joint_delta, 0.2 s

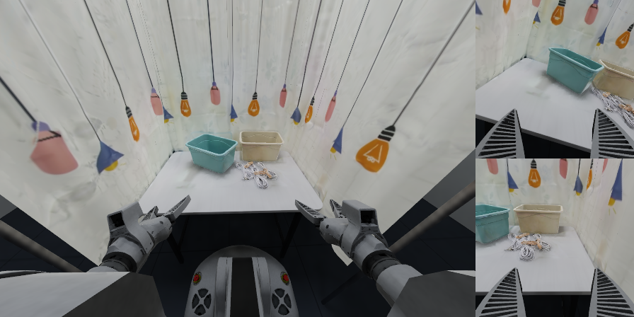R joints -143 3 8 -167 4 -25 6, 214 -261 178, 93 -1 -37, 0 -100 2, 119. L joints 141 -18 -9 -167 -16 31 -10, 214 265 172, 93 2 -37, 14 -94 30, 119. Base. Camera -119 26 591, 84 -1 -55, 0 -100 1

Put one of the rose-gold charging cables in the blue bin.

R500500500500500500500499 B509505498
